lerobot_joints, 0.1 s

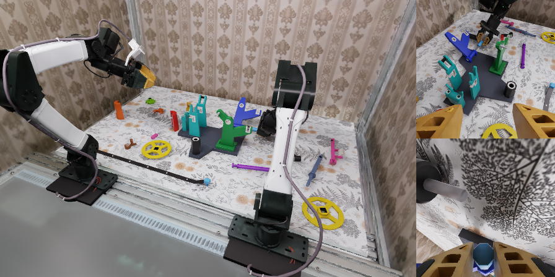R joints 6 122 82 -24 -27 94, 472 -176 34, 33 49 -80, -92 -4 -40, 16. L joints 3 63 59 -47 56 43, 263 183 275, 41 -80 -43, -88 -47 3, 45. Camera -405 -304 598, 76 31 -58, 38 -92 0
{"right_j1.pos": 6.2, "right_j2.pos": 121.9, "right_j3.pos": 81.9, "right_j4.pos": -23.7, "right_j5.pos": -27.4, "right_j6.pos": 94.0, "right_grip.pos": 17, "left_j1.pos": 2.6, "left_j2.pos": 62.6, "left_j3.pos": 59.3, "left_j4.pos": -46.8, "left_j5.pos": 56.0, "left_j6.pos": 43.2, "left_grip.pos": 48}

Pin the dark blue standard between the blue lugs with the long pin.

{"right_j1.pos": 6.3, "right_j2.pos": 121.2, "right_j3.pos": 81.4, "right_j4.pos": -22.4, "right_j5.pos": -27.1, "right_j6.pos": 94.6, "right_grip.pos": 0, "left_j1.pos": 2.6, "left_j2.pos": 62.9, "left_j3.pos": 59.7, "left_j4.pos": -47.2, "left_j5.pos": 55.8, "left_j6.pos": 43.4, "left_grip.pos": 48}
